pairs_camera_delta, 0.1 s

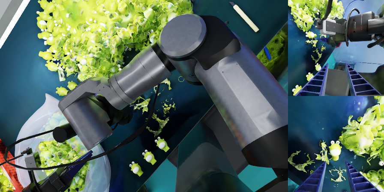R -51 12 723, 21 -9 97, -38 -93 0, 46. L -158 167 602, 71 -68 20, 21 -7 -98, 41. Camera 763, -19 8 -98

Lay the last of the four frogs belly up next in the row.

R: position x=+3 y=-2 z=+20 rotation rx=+0.8 ry=+1.6 rz=+1.3 grip=+1 | L: position x=+0 y=+0 z=-1 rotation rx=+0.1 ry=-0.1 rz=+0.0 grip=-1
